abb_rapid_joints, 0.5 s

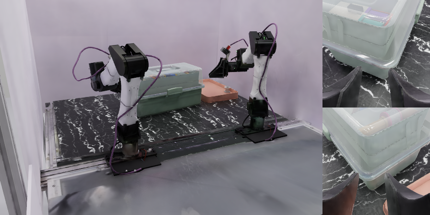R joints -23 95 53 12 -84 -27, 383 -286 181, 48 88 -7, 88 -48 -4, 39. L joints 13 77 35 26 71 16, 334 221 184, 52 -85 -9, -86 -52 -2, 40. Camera -919 553 583, 86 -35 -37, -38 -93 0
T_ROB_R: MoveAbsJ [-23.0,94.7,53.2,11.8,-83.6,-27.0], vmax, fine, tool0;
T_ROB_R: g_MoveTo 38.7;
T_ROB_L: MoveAbsJ [13.3,76.7,34.8,26.2,71.3,16.1], vmax, fine, tool0;
T_ROB_L: g_MoveTo 39.6;

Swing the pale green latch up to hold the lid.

T_ROB_R: MoveAbsJ [-26.1,94.7,57.8,0.4,-80.5,-35.9], vmax, fine, tool0;
T_ROB_R: g_MoveTo 45.0;
T_ROB_L: MoveAbsJ [17.3,75.8,36.3,19.5,72.3,18.9], vmax, fine, tool0;
T_ROB_L: g_MoveTo 44.9;
